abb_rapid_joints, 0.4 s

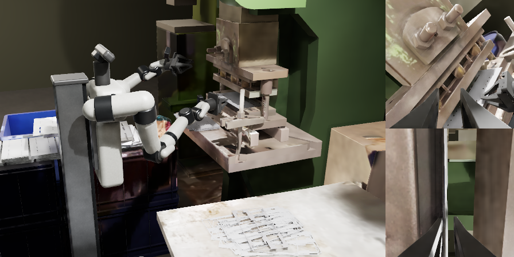R joints -4 -17 -40 -94 -104 20 -22, 604 156 305, 95 30 0, 0 0 100, 12. L joints 14 58 49 -130 48 -3 -46, 467 270 474, 69 -71 11, -49 -58 -65, 24. Camera -335 -1691 915, 36 87 -34, 92 -38 0
T_ROB_R: MoveAbsJ [-4.5,-16.9,-40.1,-94.3,-104.0,20.4,-22.3], vmax, fine, tool0;
T_ROB_R: g_MoveTo 11.9;
T_ROB_L: MoveAbsJ [14.2,58.2,48.6,-129.7,47.8,-3.4,-45.6], vmax, fine, tool0;
T_ROB_L: g_MoveTo 23.6;

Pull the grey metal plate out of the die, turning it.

T_ROB_R: MoveAbsJ [-4.4,-16.9,-40.2,-94.4,-104.1,20.4,-22.4], vmax, fine, tool0;
T_ROB_R: g_MoveTo 0.0;
